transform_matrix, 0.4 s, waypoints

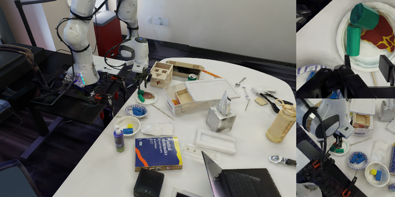R 333 114 119, 0 0 -100, 70 71 0, 44. Camera 733 -928 984, -25 72 -65, 95 33 0
matrix: -0.711 0.703 0.000 0.333 0.703 0.711 0.004 0.114 0.003 0.003 -1.000 0.119; gripper: 0.044

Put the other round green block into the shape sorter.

matrix: -0.693 0.721 -0.004 0.327 0.721 0.693 0.002 0.112 0.004 -0.002 -1.000 0.032; gripper: 0.045
